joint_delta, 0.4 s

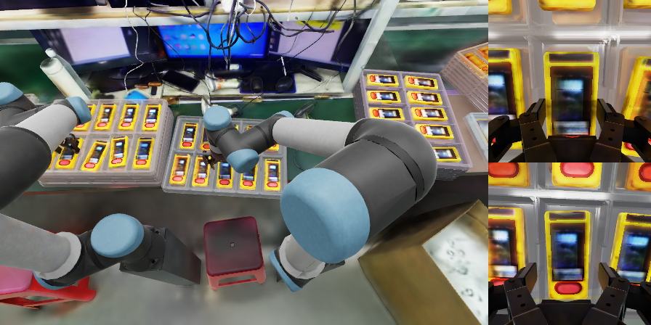R joints -148 -87 130 -133 -90 35, 274 26 77, 0 0 -100, -4 -100 0, 68. L joints -156 -89 125 -125 -90 25, 336 598 120, 0 0 -100, -3 -100 0, 55. Camera -171 -40 925, 48 -1 -88, -3 -100 0

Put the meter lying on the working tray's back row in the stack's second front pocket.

R500500500500500500499 L500501506494500495513
